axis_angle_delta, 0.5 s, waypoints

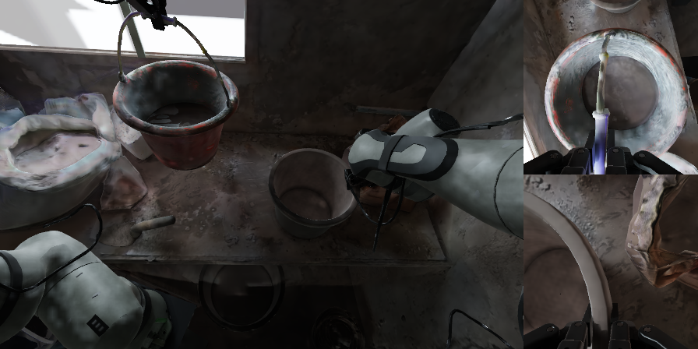R 510 -161 168, 16 20 -97, 30 -94 -14, 18. L 445 336 586, 8 0 -100, -100 0 -8, 13. Camera -8 1 847, 56 14 -82, 30 -95 5

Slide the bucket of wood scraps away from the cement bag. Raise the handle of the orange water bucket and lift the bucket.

right position: 0.0 0.0 0.0; gripper: 0.0
left position: 0.0 0.2 2.4; rotation: 0.06 -0.99 0.12 1.5; gripper: 0.0
